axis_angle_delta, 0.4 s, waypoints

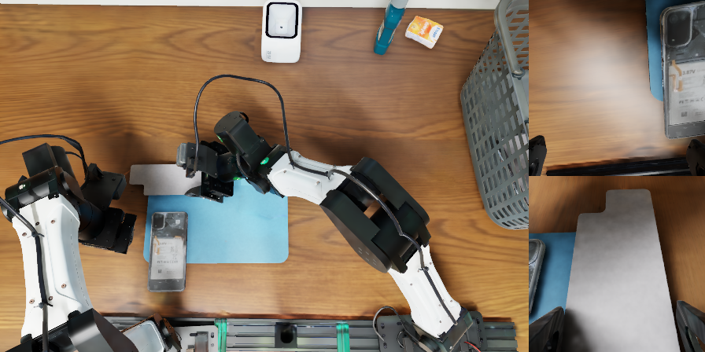R 331 201 31, 2 82 -58, 100 -4 -2, 68. L 202 341 117, -3 -2 -100, -23 -97 2, 84. Camera 41 60 919, 31 -1 -95, -5 -100 0

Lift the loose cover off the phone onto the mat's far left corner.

right position: -0.1 0.8 -1.4; rotation: -0.21 -0.38 -0.90 0.9; gripper: 5.8
left position: 0.1 0.1 0.5; rotation: 0.68 -0.71 -0.19 1.2; gripper: 8.3
